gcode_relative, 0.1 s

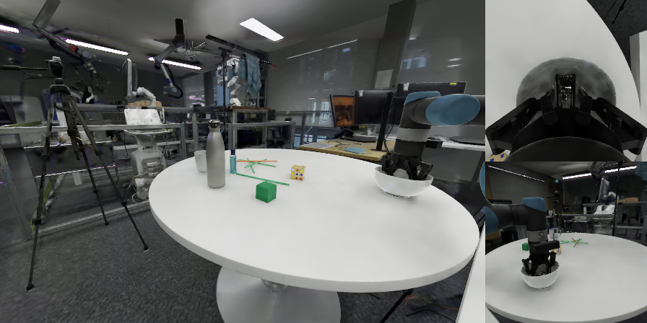R 354 -218 40, 0 0 -100, -97 26 0, 53. Camera 175 566 270, 81 -52 -26, -54 -84 1

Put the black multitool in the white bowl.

G91 G1 X0.1 Y-0.1 Z1.8 A0.0 B0.0 C0.0 S53.7
